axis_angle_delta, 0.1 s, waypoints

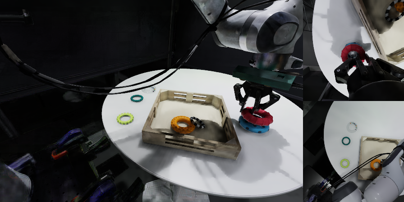R 724 -238 53, -1 0 -100, -3 100 0, 28. Camera 169 -328 361, 57 64 -52, 75 -66 0

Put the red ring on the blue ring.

rotation: -0.50 -0.59 0.64 0.2; gripper: 5.3
